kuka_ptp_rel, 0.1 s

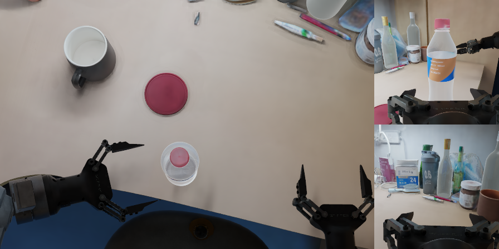R joints -124 79 34 134 7 6 -4, 301 -205 129, 95 15 -27, 16 -99 1, 103. L joints 108 -62 -51 -123 -20 -4 65, 231 117 128, 39 -88 -27, -91 -41 0, 103. Camera 163 39 1080, 17 3 -98, 17 -99 0

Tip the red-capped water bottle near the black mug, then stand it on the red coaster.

L: PTP_REL {A1 -2.11, A2 -0.48, A3 3.08, A4 -0.28, A5 2.06, A6 1.48, A7 -1.73}
